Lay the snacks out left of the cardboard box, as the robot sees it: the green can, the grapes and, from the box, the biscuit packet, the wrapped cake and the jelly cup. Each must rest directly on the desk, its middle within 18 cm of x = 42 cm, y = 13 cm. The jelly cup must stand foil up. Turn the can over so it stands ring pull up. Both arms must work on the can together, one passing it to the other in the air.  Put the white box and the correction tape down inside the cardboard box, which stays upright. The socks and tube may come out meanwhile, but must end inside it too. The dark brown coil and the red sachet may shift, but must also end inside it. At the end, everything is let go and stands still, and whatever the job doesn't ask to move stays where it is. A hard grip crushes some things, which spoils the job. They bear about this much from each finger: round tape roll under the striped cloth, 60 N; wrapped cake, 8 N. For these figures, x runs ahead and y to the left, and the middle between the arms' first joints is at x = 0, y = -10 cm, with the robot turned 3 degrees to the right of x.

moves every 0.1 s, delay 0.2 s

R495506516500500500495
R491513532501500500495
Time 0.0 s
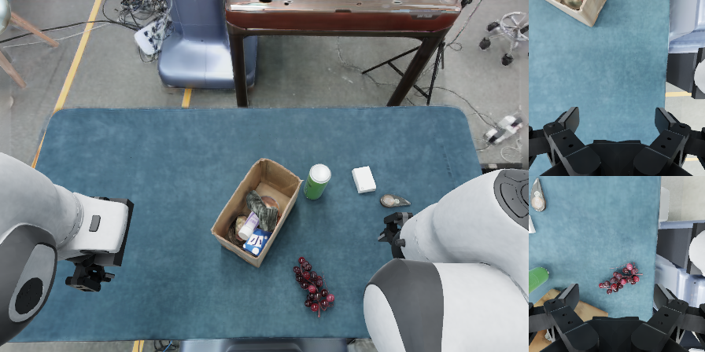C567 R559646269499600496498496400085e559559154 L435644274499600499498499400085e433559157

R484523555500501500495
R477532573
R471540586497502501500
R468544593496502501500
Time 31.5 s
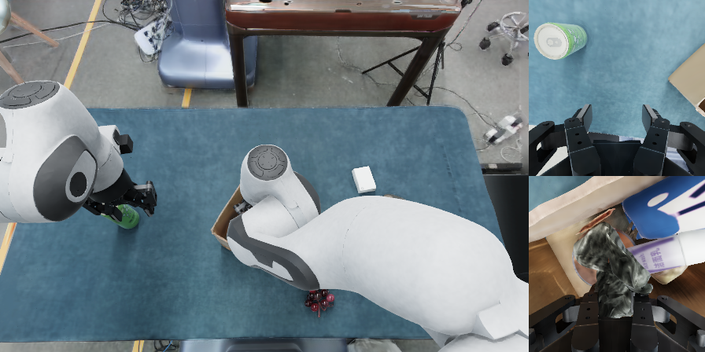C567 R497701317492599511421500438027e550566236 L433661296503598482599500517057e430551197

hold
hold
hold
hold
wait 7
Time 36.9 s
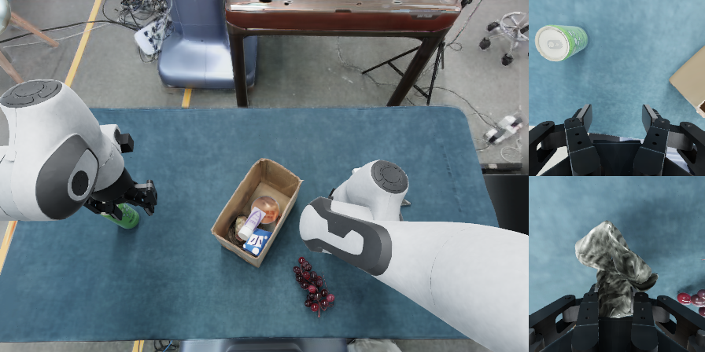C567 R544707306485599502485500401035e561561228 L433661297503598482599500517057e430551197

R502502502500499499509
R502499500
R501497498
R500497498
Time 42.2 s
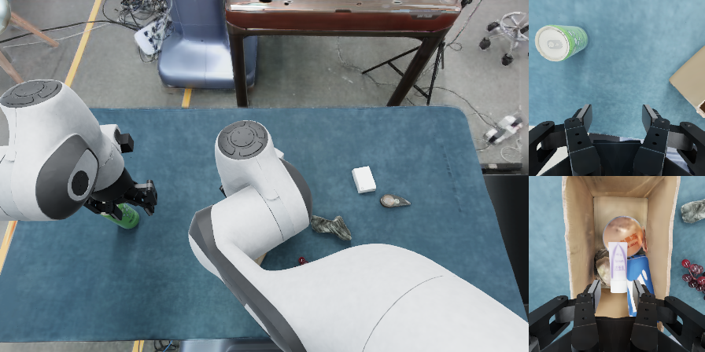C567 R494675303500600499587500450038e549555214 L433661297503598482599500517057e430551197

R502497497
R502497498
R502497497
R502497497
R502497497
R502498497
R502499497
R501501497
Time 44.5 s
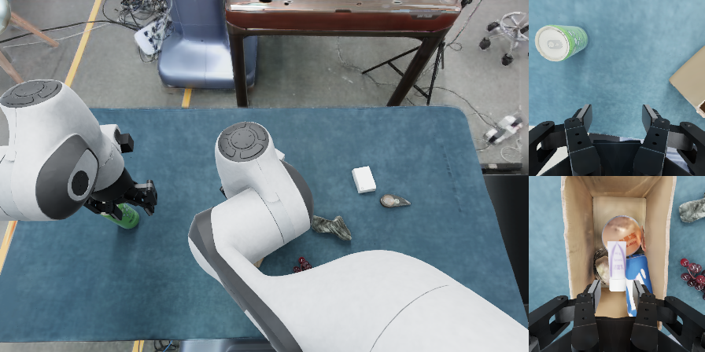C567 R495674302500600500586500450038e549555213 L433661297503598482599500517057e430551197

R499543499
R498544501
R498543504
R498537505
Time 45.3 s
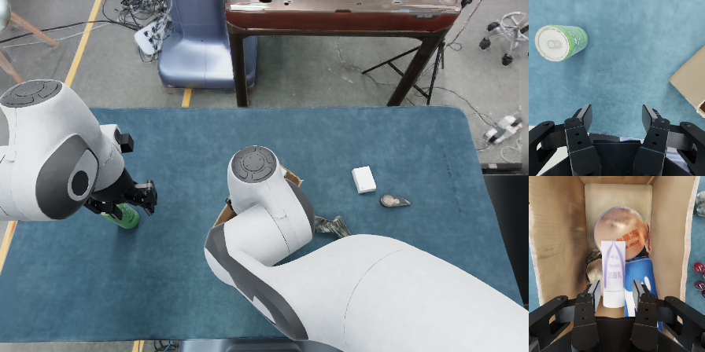C567 R496690301497600499587503450038e548558221 L433661297503598482599500517057e430551197

R497524505
R497524504
R497525504
R497520504
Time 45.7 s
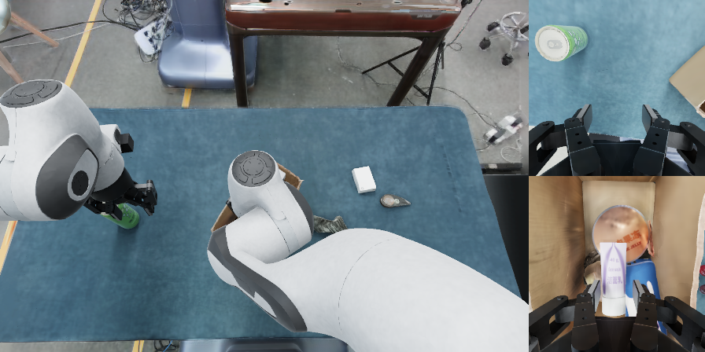C567 R495694301497600500587502450038e548559224 L433661297503598482599500517057e430551197

R497516504
R498512504
R499511504
R499511504
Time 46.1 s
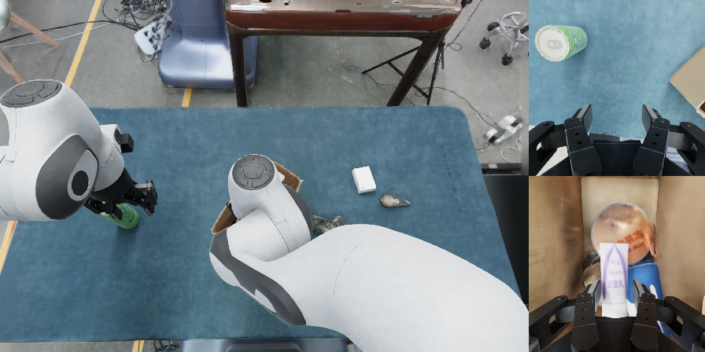C567 R495697301497600500587503450038e547561226 L433661297503598482599500517057e430551197

R498511503
R498509503500500499462
R499507503500500500462
R499503503500500500464
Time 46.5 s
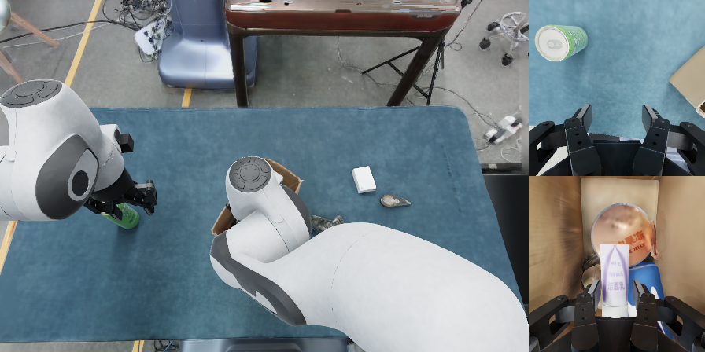C567 R495699301498600500587502450037e547561227 L433661297503598482599500517057e430551197

R500501502500500500469
R500501502500500500469
R499501502500500500469
R499501502
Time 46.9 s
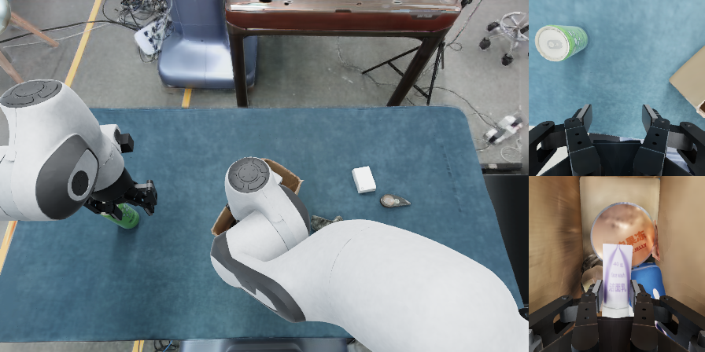C567 R495700301499600500587501450031e547562228 L433661297503598482599500517057e430551197

R499501502
R499501502
R499500502
R499500502
R499500502
R499500502
R499500502
R499500502
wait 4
R499500502
hold
hold
hold
R499490502
R499480502
R499470502
R499461501
R500446499
R500434496
R501421492
R502415489
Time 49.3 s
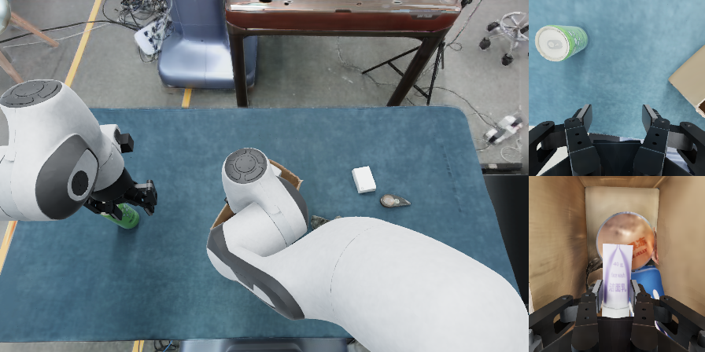C567 R494694304500600500586501449031e547561226 L433661297503598482599500517057e430551197

R513416488500501501490 L516503500499498500500
R522420487500505502490 L531506501497496500500
R546439488499513502490 L555510503494493500500
R567457489499521502490 L573514505491491501500
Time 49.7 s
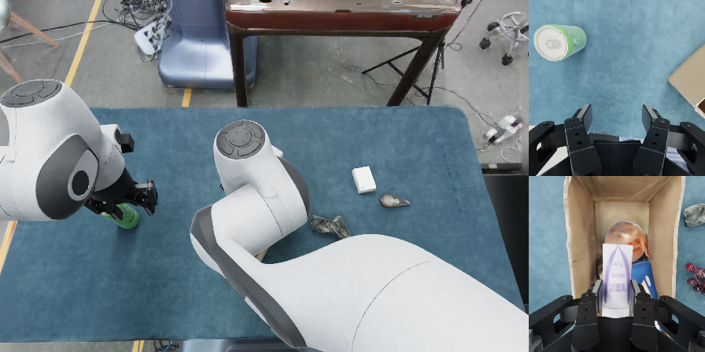C567 R495675306500600501585500447031e548556215 L435661297504598482599499517057e430551198

R583474489499527502490 L584519509489489502500
R590486487499531502490 L587522514488488502500
R589490483499532502490 L587525518487488502500
R585489482499533502490 L585526520487488502500
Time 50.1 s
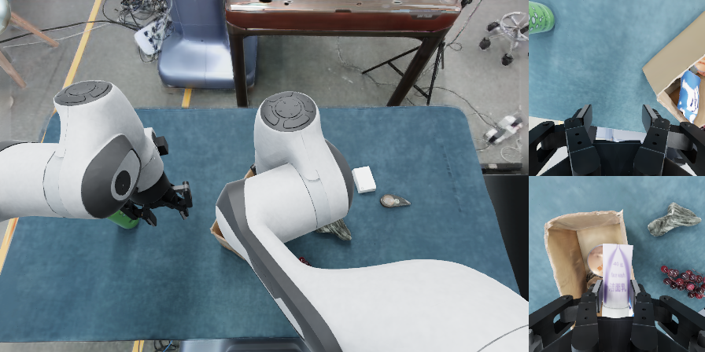C567 R514664309501600501572500431031e552553206 L456662294508597476597498524057e433551201

R581487482500533502490 L581525520487488502500
R579485483501533502490 L579524520488489502500
R574485484501532502490 L566521518489490502500
R571485484501530502490 L555519517491492502500
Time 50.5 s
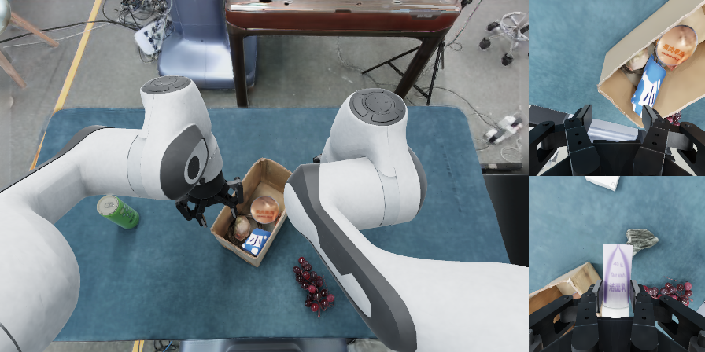C567 R542664310502600500546499411031e555552202 L481666296512594467594500534057e441554213

R557486485501525502490 L534515515493494502500
R545487485500520502490 L518512513496495502500
R523487485500513501490 L508509511497496502500
R506487486500507501490 L504507508498497502500
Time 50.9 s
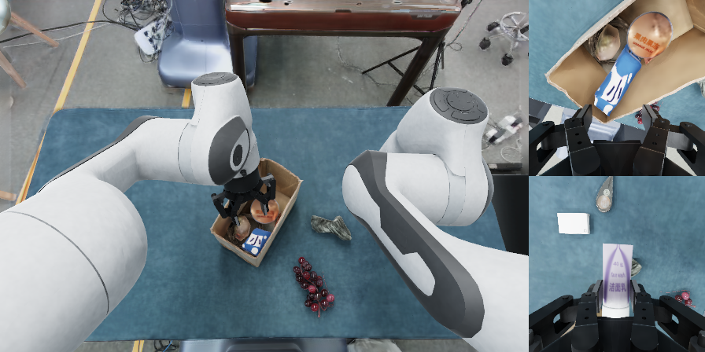C567 R566664310501600500517499401031e558552201 L496670298513591461592503539057e448558222

R495487487500503501490 L504507507498497502500
R492487488 L504507507498497502500
R492487488 L503507507498498502500
R492487488 L503507506
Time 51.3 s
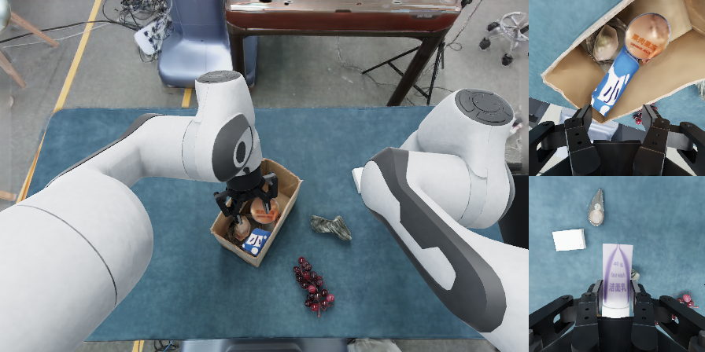C567 R571664309501600499509499400031e559552201 L497670299513591461591504540057e449559224

R493487489 L502505504
R495488491 L501503502
R497492493
R499497495 L499497499
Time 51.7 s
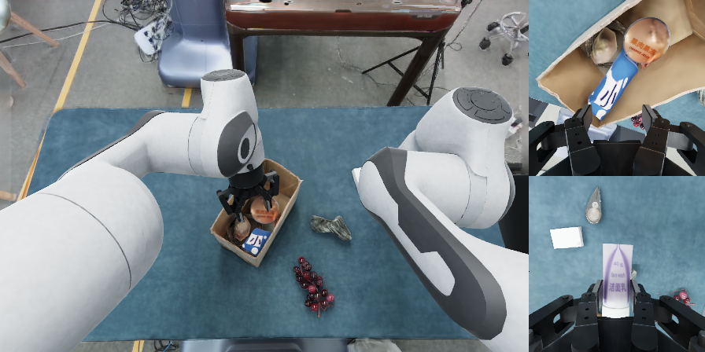C567 R570662308501600498509498400031e559551199 L498672301513590459591506542057e450560226

R500501497 L499496498
R500503500 L499497498
R500503502 L498498498
R500502504 L498498498
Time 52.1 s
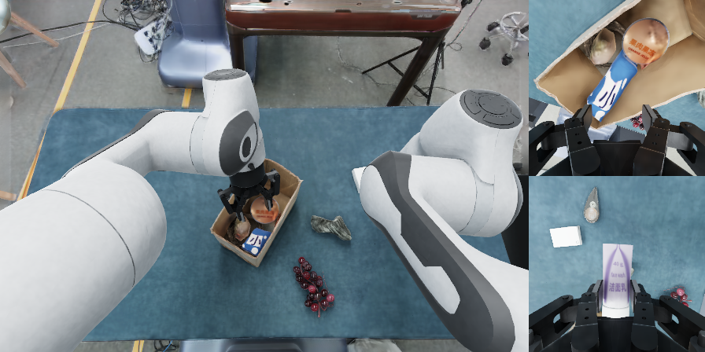C567 R569660305501600499508499400031e558551196 L498672301513590459591506541057e450561227

R500501504 L498498498
R500501504 L498498498
R500501504 L499498497
R500501504 L499498497
R500502504 L499499497
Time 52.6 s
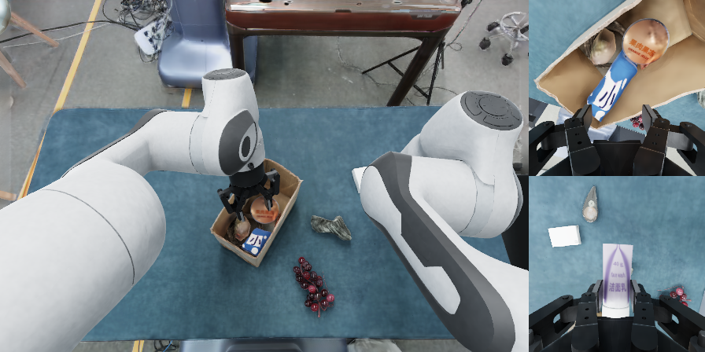C567 R569660305500600499508499400031e558551196 L498672301513590459591506542057e450561227

R500502503 L498499497
R500502503 L498501498
R500502503 L498501498
R500502502 L498501499
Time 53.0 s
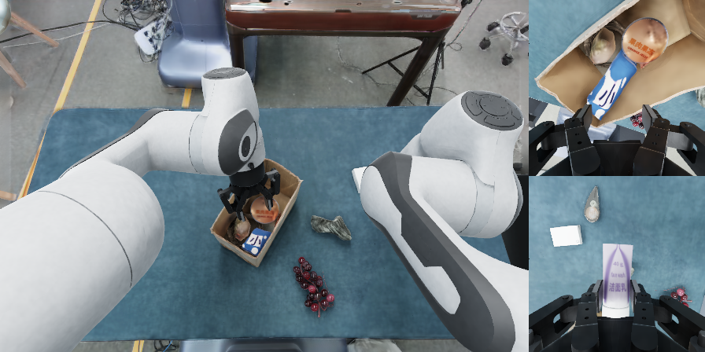C567 R569660305500600500508500400031e558551196 L498671301513590459591506541057e450560227

R500501502
R500500502
R500499502
R500499502
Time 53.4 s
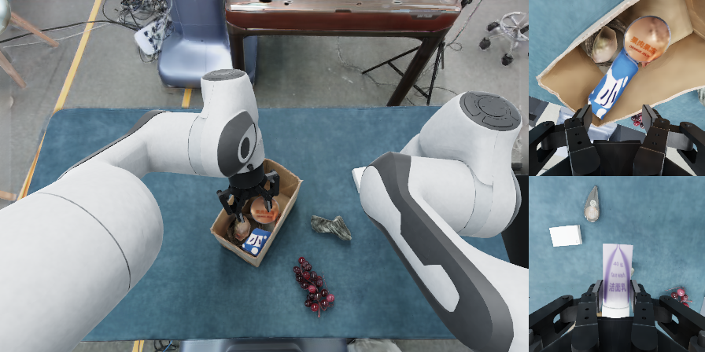C567 R569661306500600499508499400031e558551196 L498672300513590459591506541057e450560226

hold
hold
hold
hold
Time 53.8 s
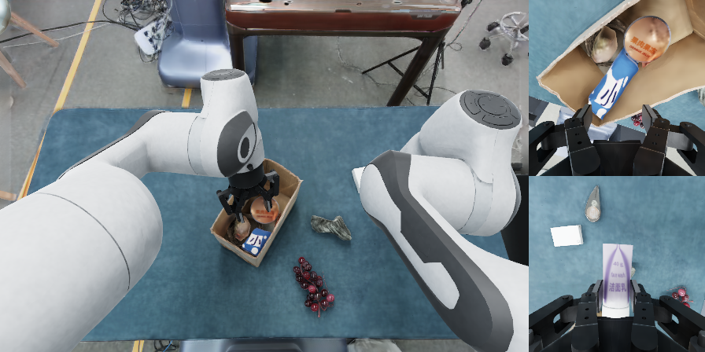C567 R569660306500600500509500400031e558551197 L498672300513590459591506541057e450560226

hold
L500513498
L499525496
L499536492
L500543490
L502546491499502499500
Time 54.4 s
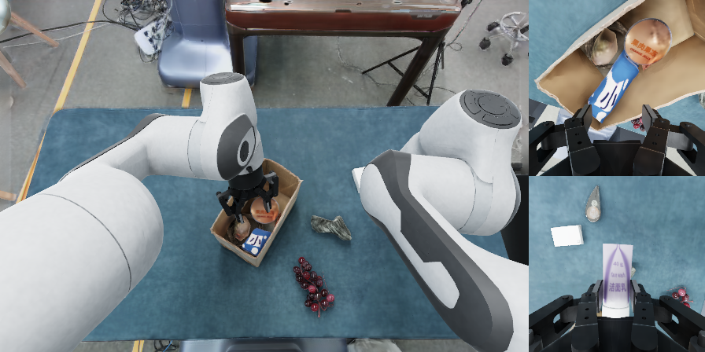C567 R569660306500600500509500400031e558551197 L497674300513591460590506542057e450560226

L503548493499503499500
L504548494499503498500
L505548494499503498500
L507541494498503497500
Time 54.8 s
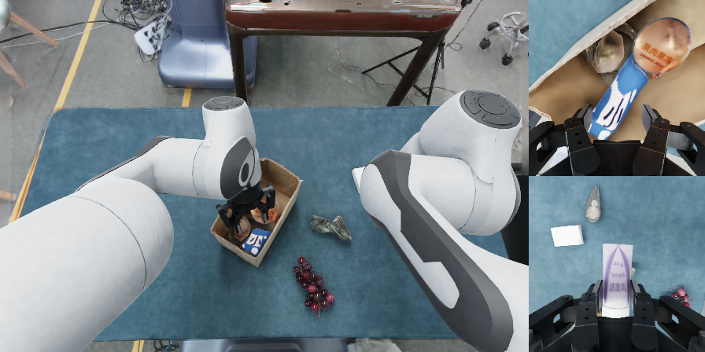C567 R569660306500600500509500400031e558551197 L496685296511591461590507542057e451561228

L508535494498502497500
L510527494498501497500
L511522494499501497500
L511518493499501497500
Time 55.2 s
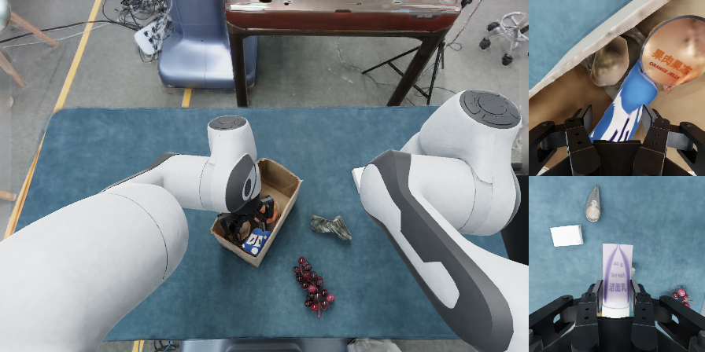C567 R569661306500600500509500400031e558551197 L495696294510591460591508540057e453564232

L511517492499501496500
L511514495499501496500
L510511497499500497500
L509510498498500497500
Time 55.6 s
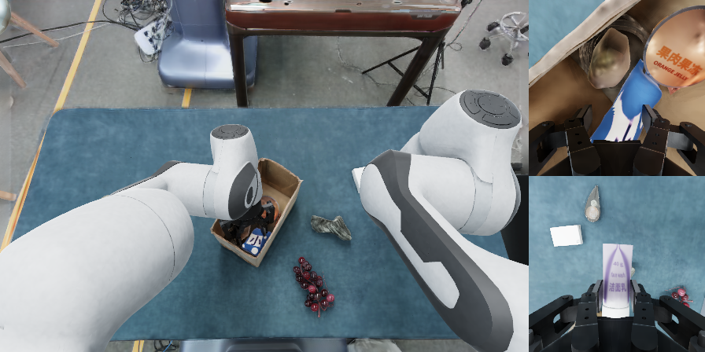C567 R569661306500600499509499400031e558551197 L496699292510591460591508540057e454564232

L508509499498500497500
L510508500498500497479
L512508501498500497479
L512507503498501498480
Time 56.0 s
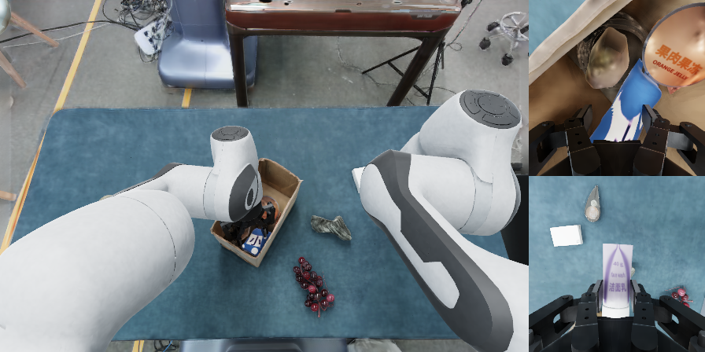C567 R569661306500600499509499400031e558551197 L496700291510591460591507540057e454564232

L511506504499501499494
L510507503498501499464
L510507503498501499464
L510507502498501499464
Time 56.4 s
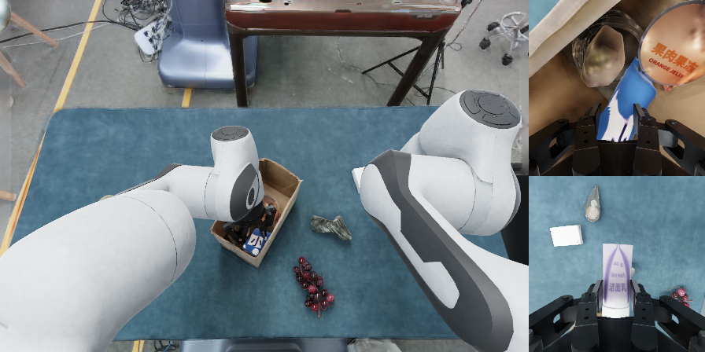C567 R569661306500600499509499400031e558551197 L497699292512591461591506541036e454564232

L509508501498501499466
L509508501498501499467
L509508501498501499467
L508508501
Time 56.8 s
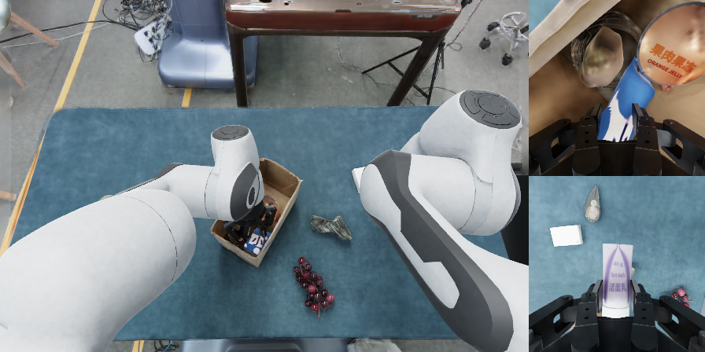C567 R569661306500600499509499400031e558551197 L498699292512591461591506541033e454565232

L507508500
L506507500
L504505500
L503504500
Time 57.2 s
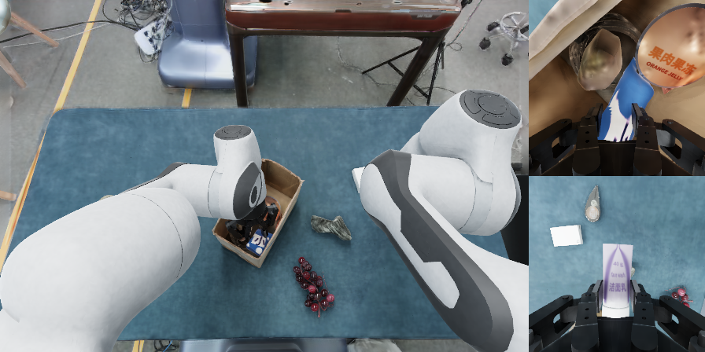C567 R569661306500600499509499400031e558551197 L499700292512591460591506540032e455565233

L503504500
L503504500
L503504500
L503504500
L503504500
L503504500
L503504500
L503504500
L503504500
L503504500
L503504500
L503504500
L500501502
L497497504
L494491505
L492485506
L490477506
L488470505
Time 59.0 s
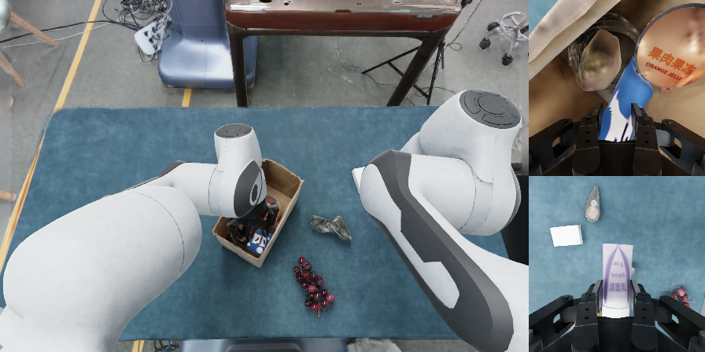C567 R569661306500600499509499400031e558551197 L499700293512590459592506540031e455566234

L487462505
L486456505
L486446507
L485439509
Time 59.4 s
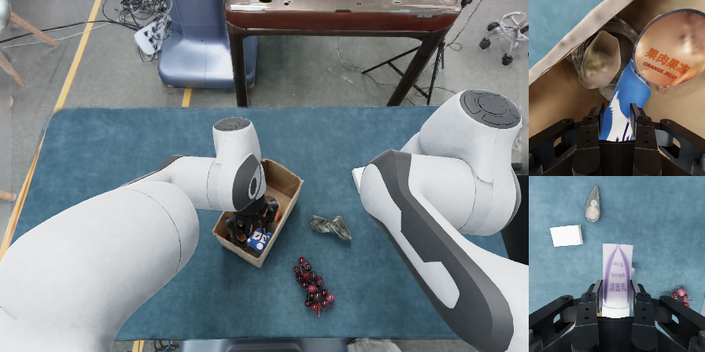C567 R569661306500600499508499400031e558551197 L499697294512590458592506540029e454565233

L485435510
L484435510502500502490
L483430511502499503490
L483427512502499504490
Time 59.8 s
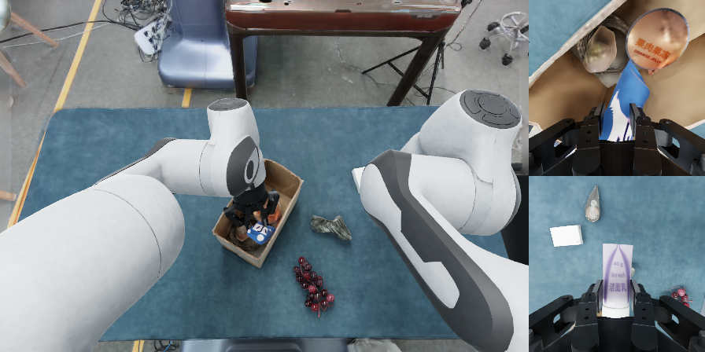C567 R569661306500600499508499400031e558551197 L499684296515589457592504539028e452563230

L481422513503499505490
L480419514504500505490
L464429509510508504490
L450440504516516503490
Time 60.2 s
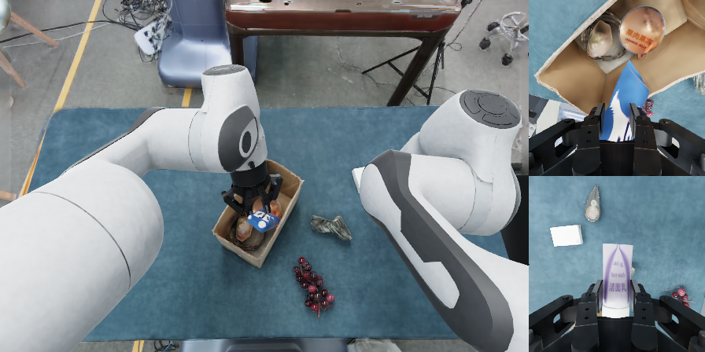C567 R569661306500600499509499400031e558551197 L500666300515589456593503538027e450560226

L434461496521525502490
L425477487524530501490
L420490480526533500490
L419497475527534500490
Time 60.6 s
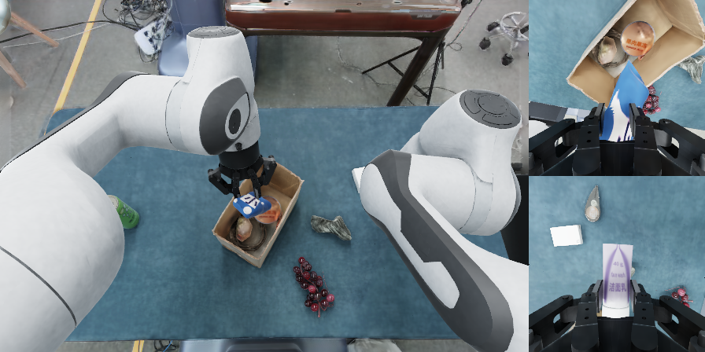C567 R569661306500600499509499400031e558551197 L493652304509594466598498520027e445556218

L419501470528534499490
L421503468529535497490
L422508465529534494490
L424514461528534492490
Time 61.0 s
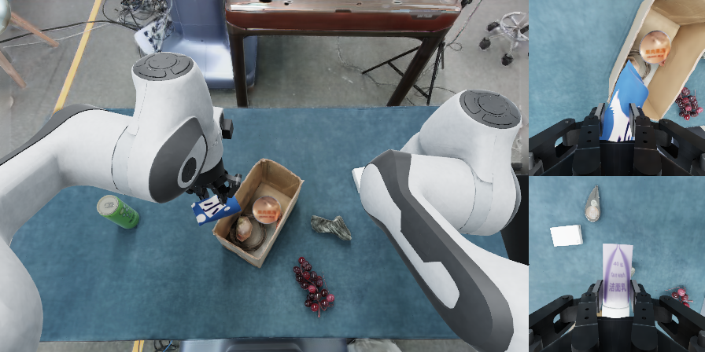C567 R569661306500600499509499400031e558551197 L475654302504599488599494484027e436552202

L426523456527533488490
L430531453526533485490
L436537450525532482490
L445539449524532479490
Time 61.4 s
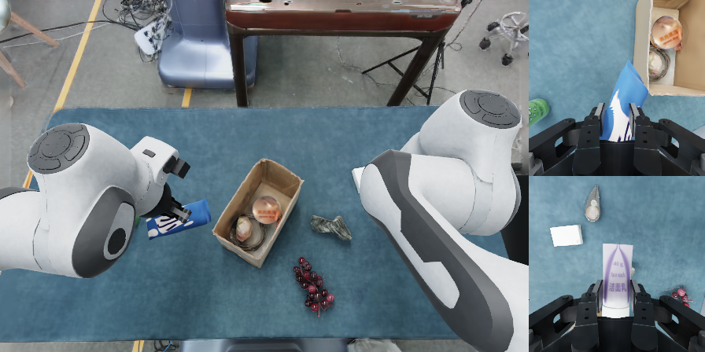C567 R569661306500600499509499400031e558551197 L451662295517598511583492445027e422553182

L456539451524532476490
L463537454524533474490
L470536461523532474490
L474535467522530475490
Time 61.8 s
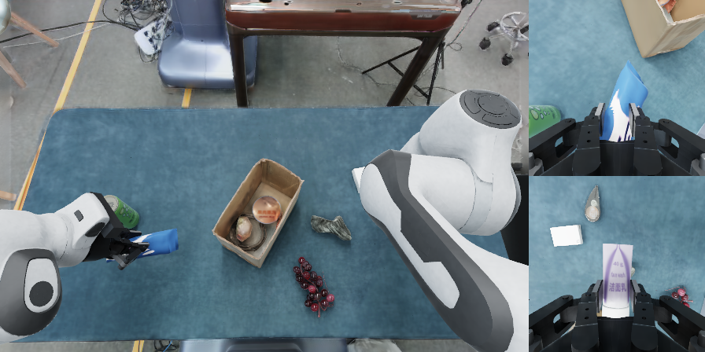C567 R569661306500600499509499400031e558551197 L431676283536591519563491423027e409557172

L485533476518525479490
L492530485515520483490
L501529496511513488490
L508529502507510492490
